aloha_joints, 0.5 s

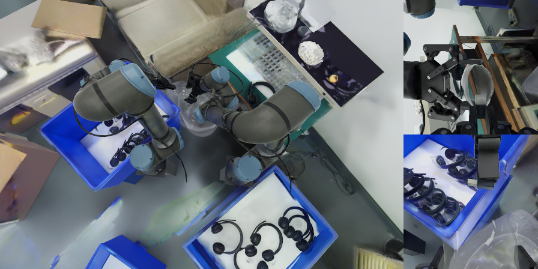R joints -47 -103 -131 -10 113 322, 400 91 96, 4 59 -81, 100 -7 0, 76. L joints -51 -105 -119 -108 45 -111, 415 175 132, -6 -93 -35, 2 35 -94, 13. Camera -88 -43 1135, 24 2 -97, 10 -99 0
[-0.891, -1.834, -2.068, -1.878, 0.788, -1.936, 0.15, -0.814, -1.795, -2.287, -0.170, 1.978, 5.626, 0.86]

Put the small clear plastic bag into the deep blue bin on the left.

[-0.943, -1.803, -2.159, -1.789, 0.743, -1.973, 0.00, -0.814, -1.795, -2.287, -0.171, 1.978, 5.627, 0.41]
